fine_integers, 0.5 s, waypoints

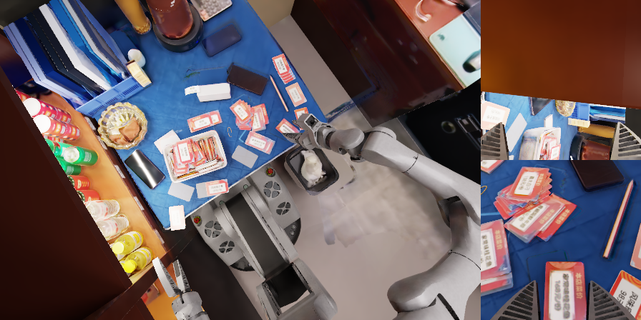R 503 -355 46, 48 14 -87, 27 -96 0, 55. L 357 262 220, 92 0 -39, 39 2 92, 119. Camera 432 -63 1080, 8 -6 -100, -56 -83 0
50257,-35488,4556,-29381,-4002,-7886,5505,35689,26246,22038,14795,15067,9842,11879

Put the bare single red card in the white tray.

50522,-35673,3816,-29320,-4106,-7822,5592,35689,26246,22038,14795,15067,9842,11879
